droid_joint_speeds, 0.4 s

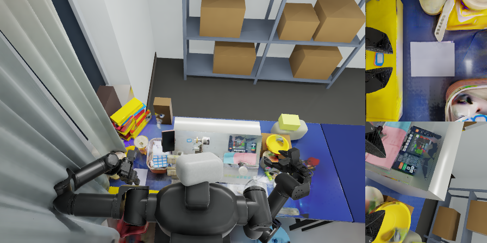R joints 3 -8 -46 -130 32 48 92, 386 -443 241, 77 30 -57, 38 -92 3, 92. L joints -17 96 -43 -126 131 48 46, 225 365 108, 0 0 -100, -8 -100 0, 24. Camera -184 26 1398, 56 4 -83, 4 -100 -2

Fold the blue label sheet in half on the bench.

[0.00, 0.00, 0.00, 0.00, 0.00, 0.00, 0.00, 0.00, 0.10, 0.30, -0.36, -0.38, -0.15, -0.57, -0.15, 0.74]
